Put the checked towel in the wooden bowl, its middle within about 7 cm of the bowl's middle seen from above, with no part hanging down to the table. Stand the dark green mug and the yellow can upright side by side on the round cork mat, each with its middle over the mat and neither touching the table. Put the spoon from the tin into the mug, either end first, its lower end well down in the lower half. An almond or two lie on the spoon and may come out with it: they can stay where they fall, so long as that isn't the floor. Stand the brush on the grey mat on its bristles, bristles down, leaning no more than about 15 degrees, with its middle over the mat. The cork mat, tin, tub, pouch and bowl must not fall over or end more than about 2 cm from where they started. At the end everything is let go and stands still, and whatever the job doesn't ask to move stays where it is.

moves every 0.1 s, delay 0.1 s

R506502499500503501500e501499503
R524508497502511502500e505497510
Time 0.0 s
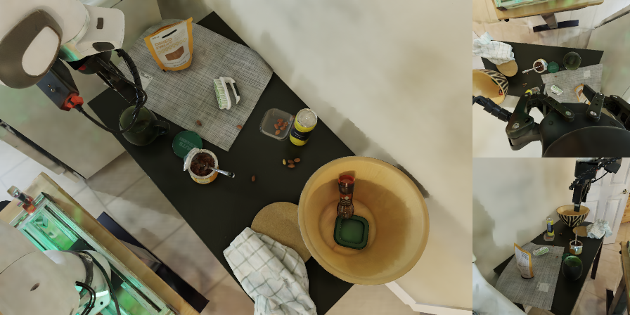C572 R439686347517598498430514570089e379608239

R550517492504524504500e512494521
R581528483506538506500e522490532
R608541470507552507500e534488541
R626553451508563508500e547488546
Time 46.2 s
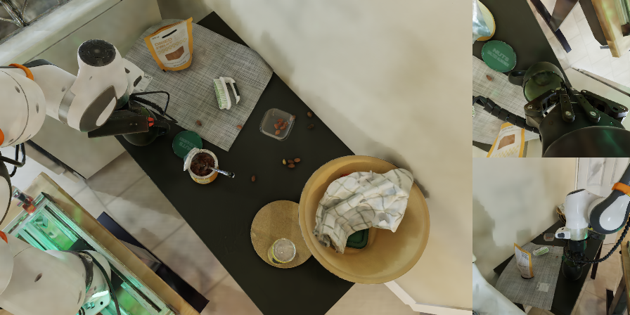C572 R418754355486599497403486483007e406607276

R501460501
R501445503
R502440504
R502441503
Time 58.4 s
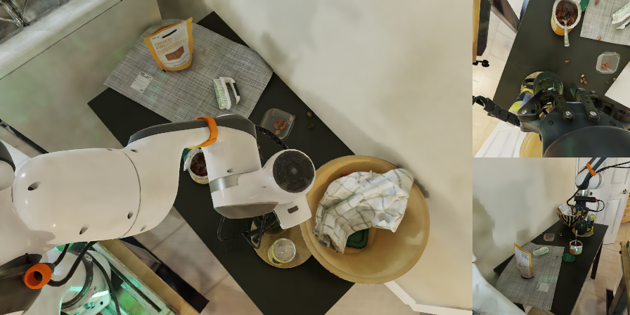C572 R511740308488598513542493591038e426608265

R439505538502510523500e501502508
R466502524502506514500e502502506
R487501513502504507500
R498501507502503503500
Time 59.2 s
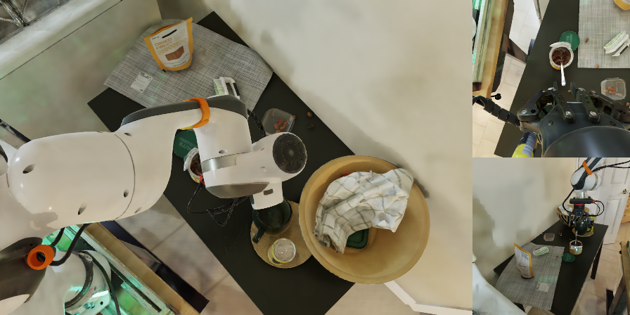C572 R495741316470594515549501587038e425608267

R503501504
R503502503
R502502502
R502502501
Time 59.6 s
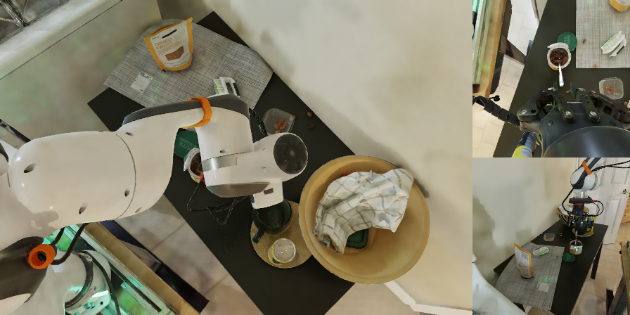C572 R496740317470594517550500586038e425608267

hold
hold
hold
hold
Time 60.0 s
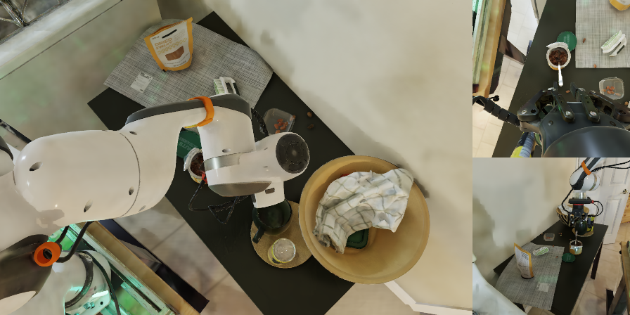C572 R496741317470594517550501586038e426609267

hold
R496511501
R493520503
R492522503
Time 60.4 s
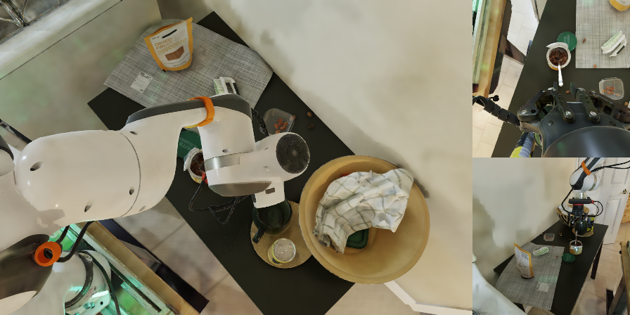C572 R496741318469594517550501587038e427609268

R492525503
R493524503
R494522503
R495519503
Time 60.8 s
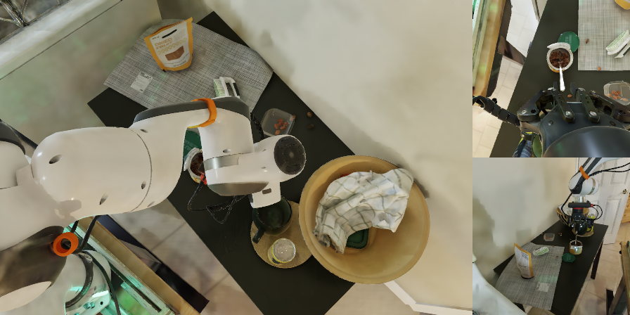C572 R493748319468593516549502587038e430611270

R496517503501500497500
R496514502501499497500
R496513502500500497500
R496513501500500497500
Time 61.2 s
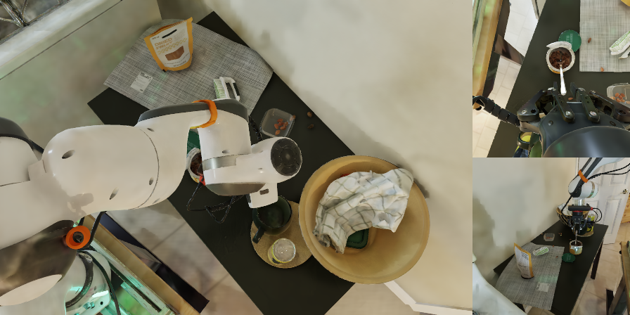C572 R493751319467593517549502587038e431612271

R496513502500500497500
R497511502500500497500
R497508501500500497500
R498505501500501497500
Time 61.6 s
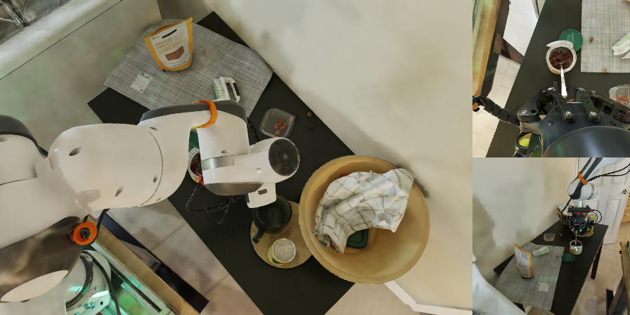C572 R492754320467593516548502587038e432612272

R499504500501501497500
R499503500501501497500
R499503500500500497500
R498503499
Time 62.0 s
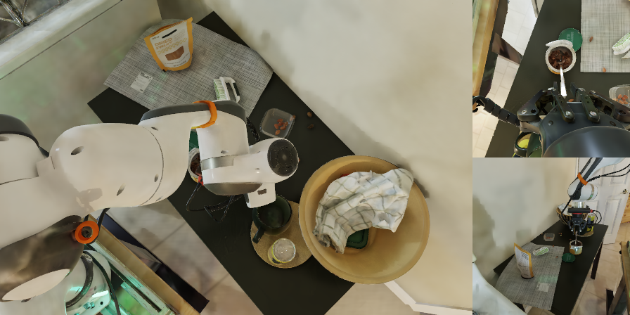C572 R492755320469593517549501587038e432612272

R498501499
R499499498
R500498498
R500497498
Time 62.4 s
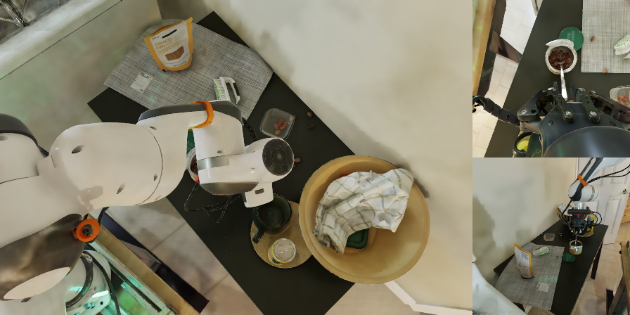C572 R491756320470594516549500587038e432612272

R500497498
R500497499
R499498499
hold
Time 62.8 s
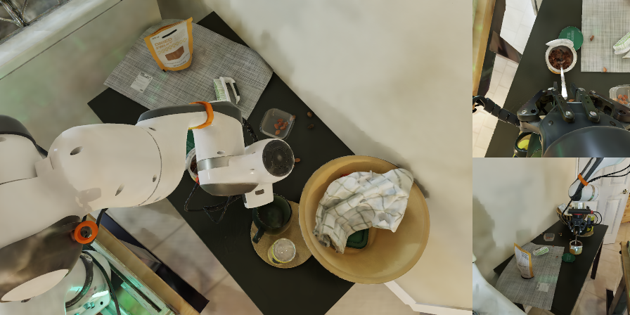C572 R492755320470594517549500587038e432612272

hold
hold
hold
hold
R500500500500500500463
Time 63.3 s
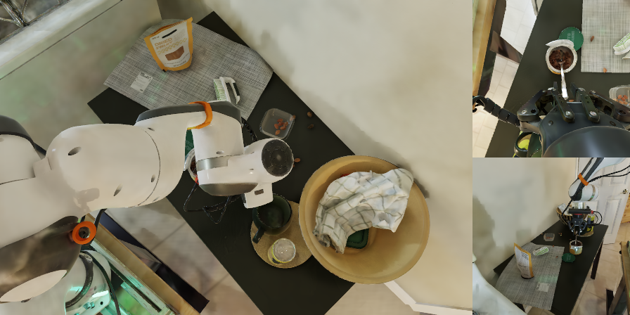C572 R491755320470594517549500587038e432612272

R500500500500501500463
R500500500500501500467
R500500500500501500476
R500500500500501500486
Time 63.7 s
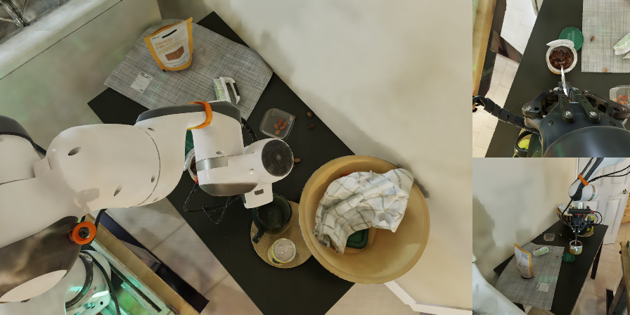C572 R491755320470594517549500587011e432612272

R500500500500501500489
R500500500500500500489
R500500500500500500489
hold
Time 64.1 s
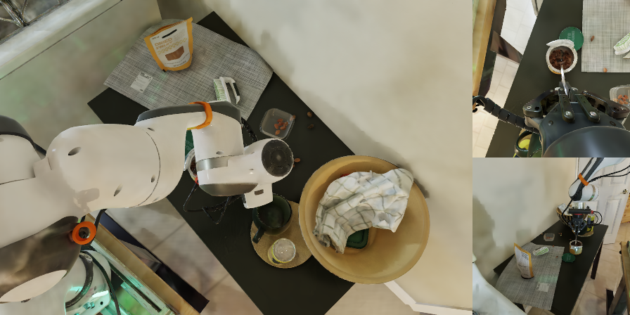C572 R491755320470594517549500587011e431612272

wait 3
R501493500
R502486500
R504479498
R506475496
R507471494
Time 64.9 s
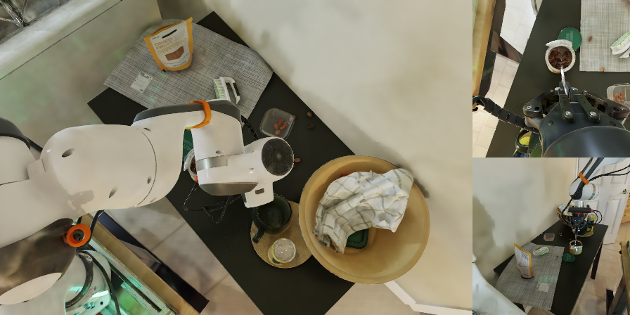C572 R492752320471594517549499587011e430611270

R509470493
R509462494499500501490
R507454496498500500490
R502445499495500493490
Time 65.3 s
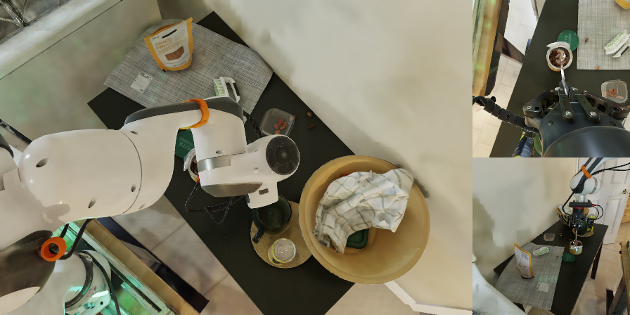C572 R494744318472594517549499587011e425609267

R497438502491500487490
R491433504489499482490
R484432506488499479490
R482439504489499481490
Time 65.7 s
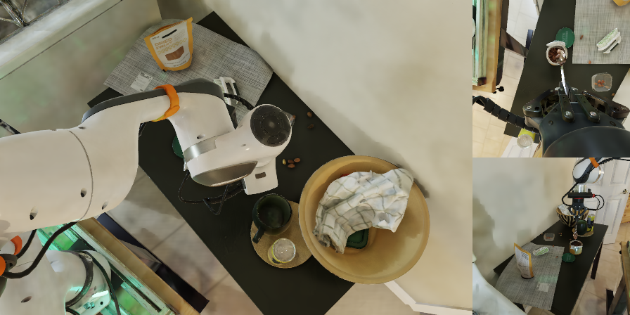C572 R496724319488599507549500587011e412605261

R483448501490500483490
R488467498494500490490
R493484497496500495490
R496496497
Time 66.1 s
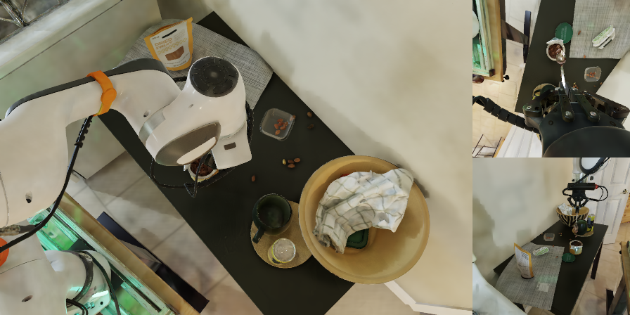C572 R493712320503600500549499587011e399603255

R498502498
R499502499
hold
hold
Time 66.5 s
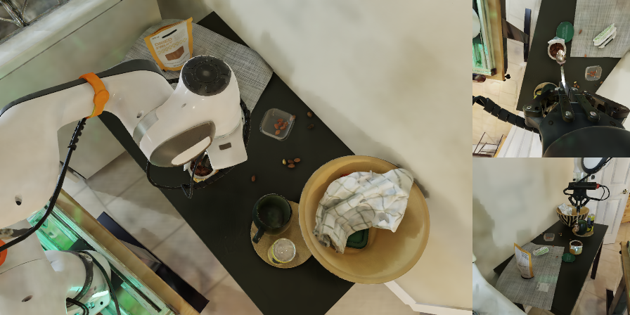C572 R492711319504600499549499587011e397603254

hold
R501500502
R502500503
R502500503
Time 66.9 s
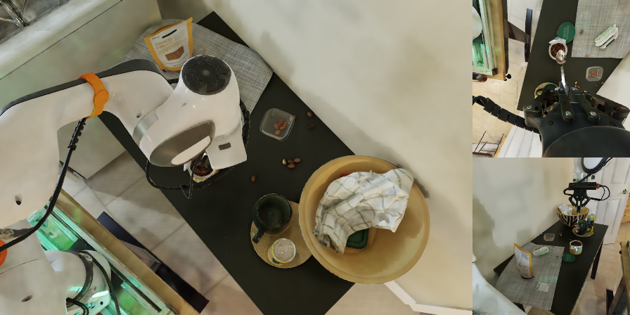C572 R491711319503600498549500587011e397603255

R502500502
R502500501
hold
hold
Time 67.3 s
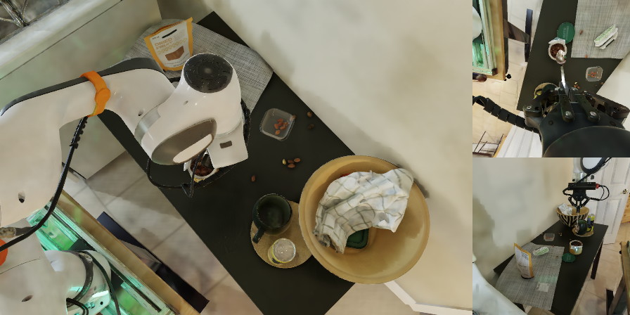C572 R492711320503600498549500587011e398603255

hold
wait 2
R506498493499505499490
R513497485497511498490
R523496475494517496490
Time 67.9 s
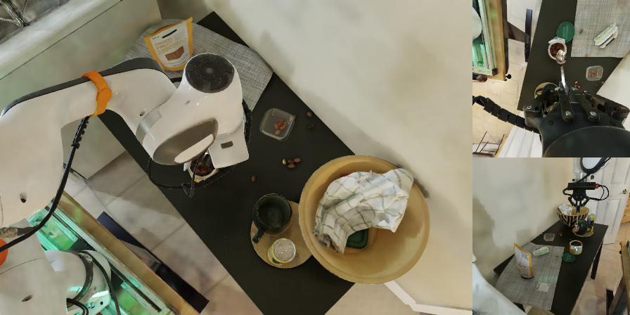C572 R493711318504600497552501585011e399603255

R529495468493522495490
R533495465492524494490
R535495465492525494490
R535496465492526494490
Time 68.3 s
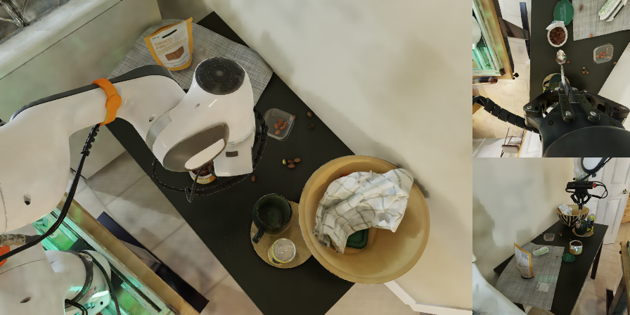C572 R502709308508599488570503571011e400603256

R534496466492526494490
R534496467491526494490
R534496467491526494490
R534496468491526494490
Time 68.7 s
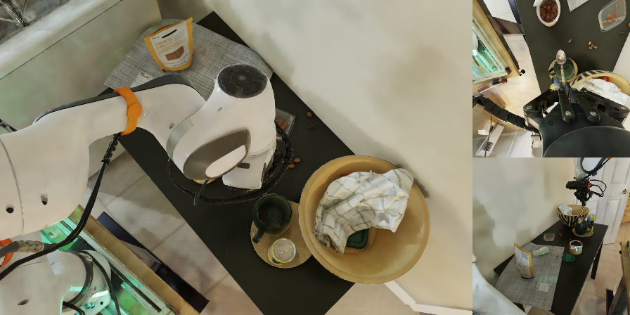C572 R511708298510597478585504552011e404604258

R534496468492526495490
R532509473493524495490
R530522477493522495490
R520537488495514497490
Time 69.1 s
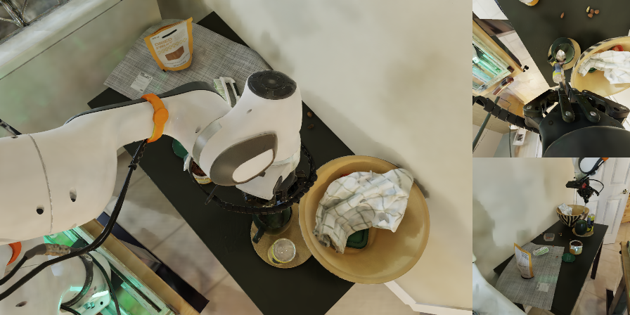C572 R521708286508594466597500525011e413605261

R511547497498508499490
R506552505
R505541507
R502538507
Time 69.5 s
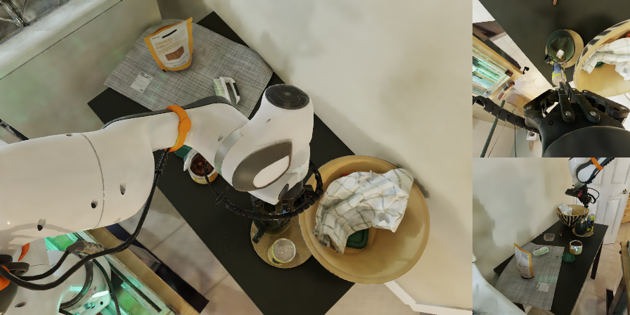C572 R524721285505592461599502517011e422607263

R500533507
R499531506502498499490
R498528506502498499490
R498523506503498499490
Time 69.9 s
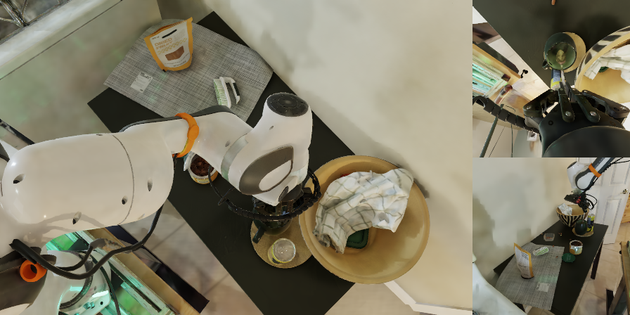C572 R524729285505592461599502517011e427609265

R498520506503499499490
R498517506503499499490
R497515505503499498490
R497514505503498498490
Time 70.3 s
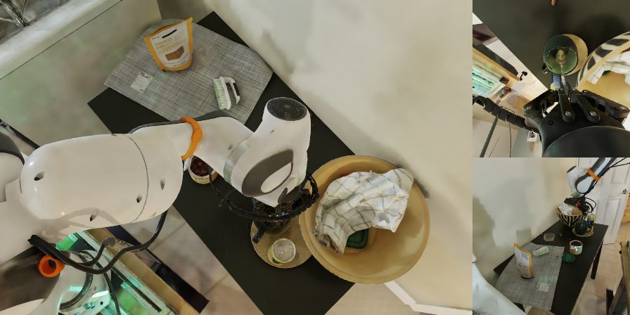C572 R524733286505592461599502517011e429610266

R497514505503498499490
R497514506503498499490
R497512505503499499490
R497509505503499499490
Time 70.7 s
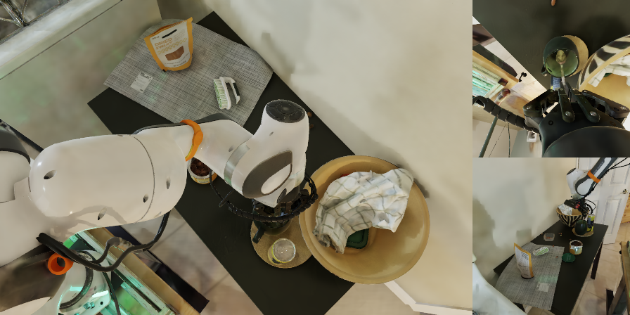C572 R524737286505592461599502517011e431610267

R497507505503498499490
R497505505503498499490
R497504505503498499490
R497504504503498499490
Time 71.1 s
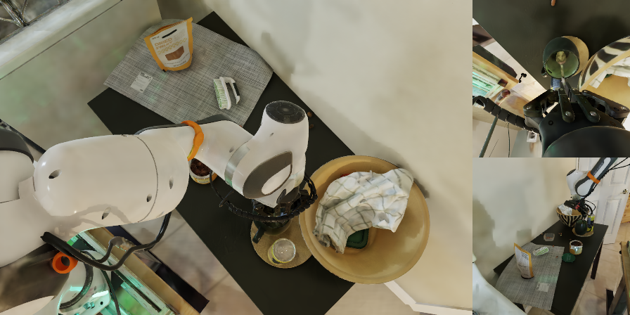C572 R524737286505592462599502517011e431611267

R497503503
R497502502
R497500500
R498498499
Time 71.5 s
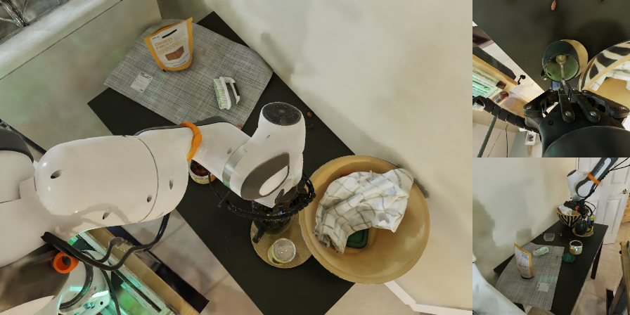C572 R524739288506593463598501518011e431611267

R499497498
R499496499
R499497499
R499498500
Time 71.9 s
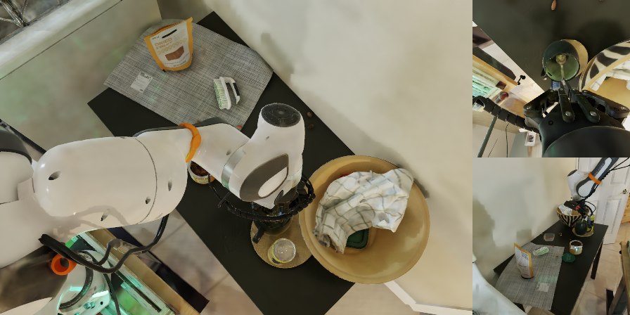C572 R524738287507593464598500518011e431610266

hold
hold
R500501500500500500519
R500501500500500500519
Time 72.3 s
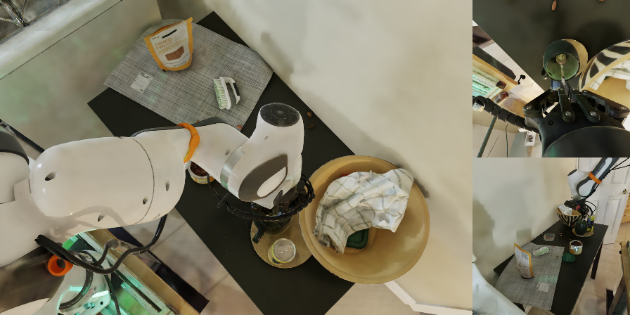C572 R523738287507593464598500519011e430610266

R500501500500500500518
R500501500500500500509
hold
hold
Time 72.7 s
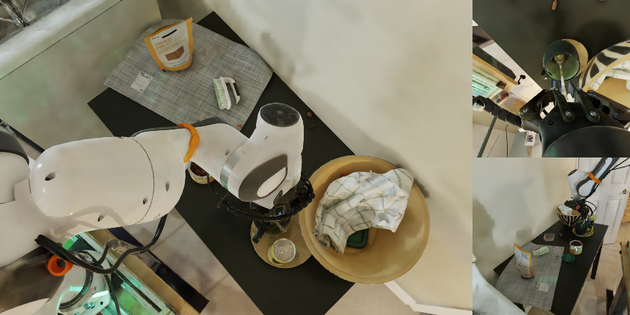C572 R523738287507593464598500519030e430610266

hold
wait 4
R501485500
R501470500
R500456500
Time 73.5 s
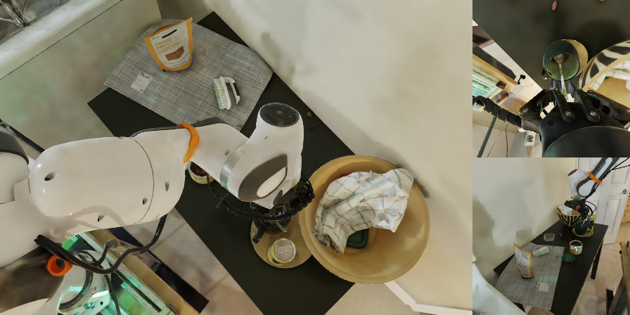C572 R524737287507593464598500519030e429610266

R499446499
R497457500
R496473501
R495488502499501503500
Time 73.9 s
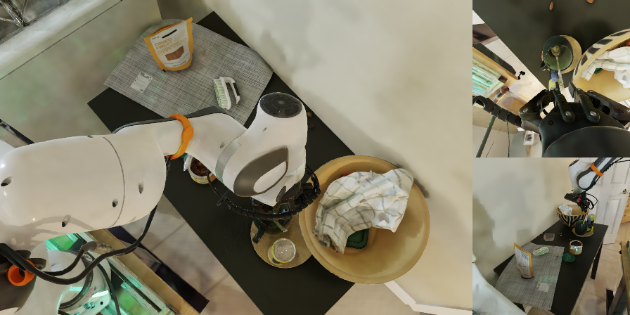C572 R525724287510593465598497520030e423607264

R495497502499502503500
R496500502499502503500
R497499502499502503500
R498499503
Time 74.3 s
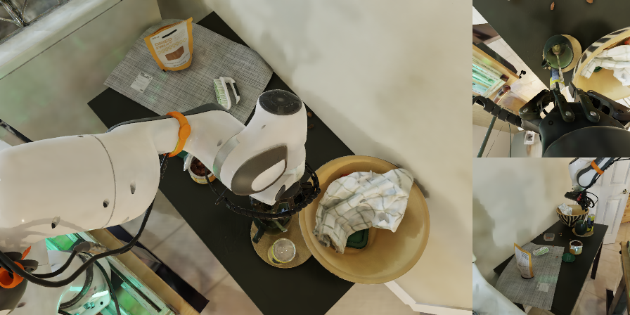C572 R523723287508593464598499519030e422607264

R501499503
R502500503
R503501501
R502502500
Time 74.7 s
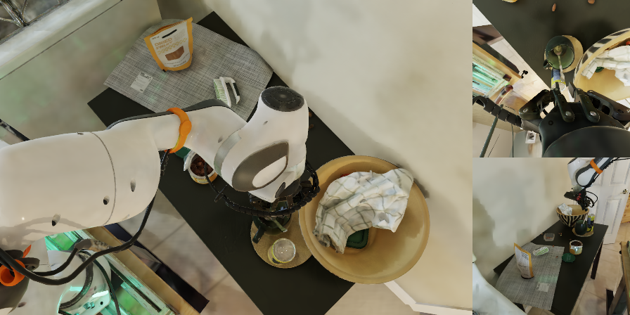C572 R523723287506593463598500518030e422607264

hold
hold
hold
hold
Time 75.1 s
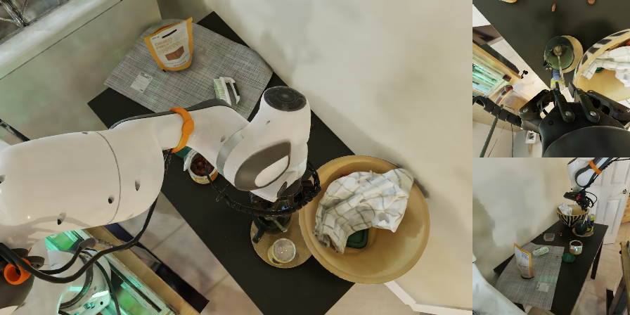C572 R523723288506593463598501518030e424608265

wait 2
R502502511501499499500e503501503
R506511542503497499500e515507511
R508526589507494499500e531515525
R503544640513492499500e547528541
R503541617511494499500e542525536
R491553639513494501500e548536546
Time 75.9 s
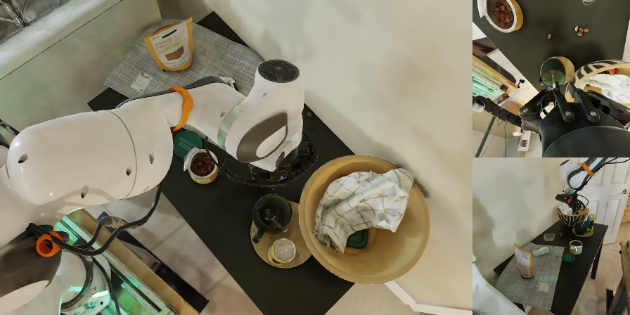C572 R522730317509596472596499526030e430612271

R497539593510497501500e535528533
R482548622514497503500e537538544
R463555644517498505500e536548552
R468544617514499504500e528540543
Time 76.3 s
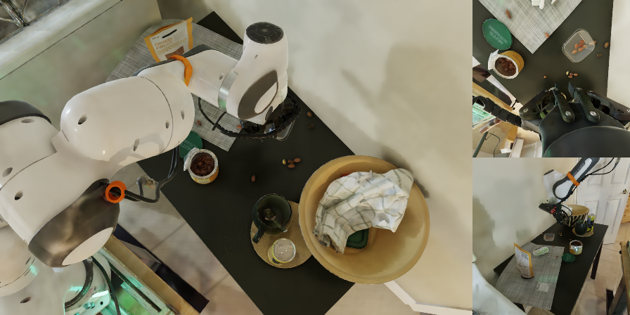C572 R517741346507598482595499531030e439619282

R455548619513499505500e525545546
R456544604513501506500e520544541
R464535585511502505500e515538533
R479523555508502503500e510526522
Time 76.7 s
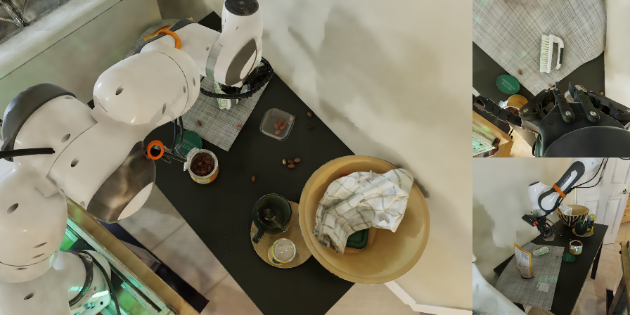C572 R500755383500600495594501534030e445631294

R495512529505503501500
R504504513504503500500
R506500507503503499500
R504499506503502499500
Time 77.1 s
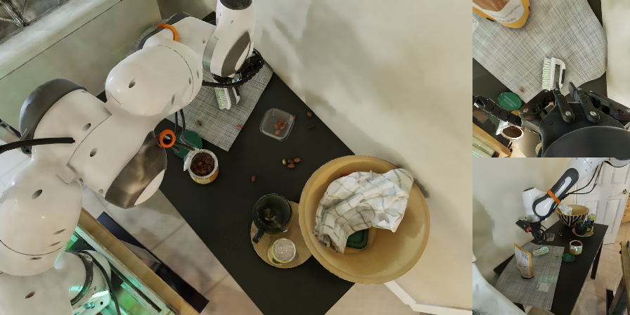C572 R498758389499600498594502534030e447636299

R502500505502502499500
R501501504
R500502503
R500502502
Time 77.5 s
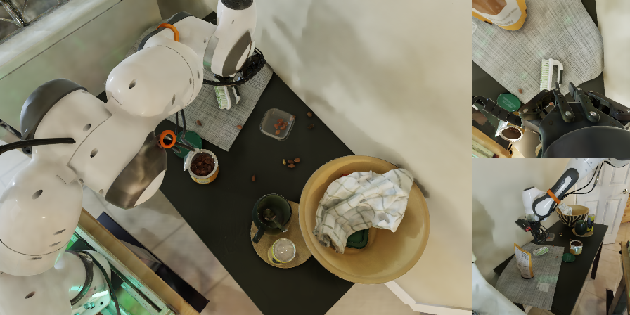C572 R498758390499600499595501533030e447636299

hold
hold
hold
hold
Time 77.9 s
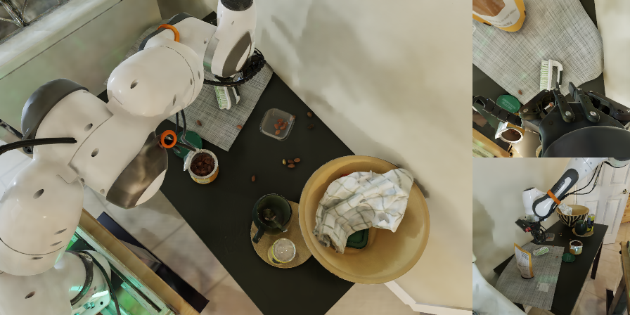C572 R498759390499600500595501532030e447636299

hold
R500511500
R500521500
R500522500
R501524500
R503522499
R504519499
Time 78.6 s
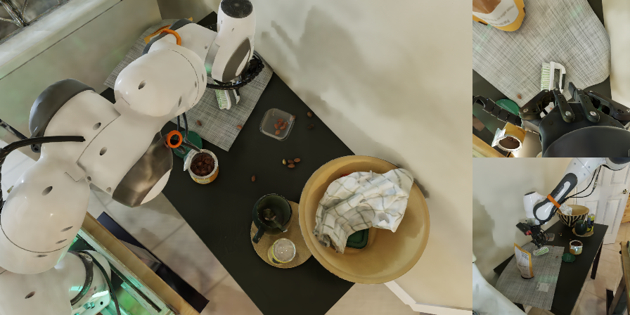C572 R497766390498600500595502532030e449639300

R505517499
R505514499
R505510499
R505509499
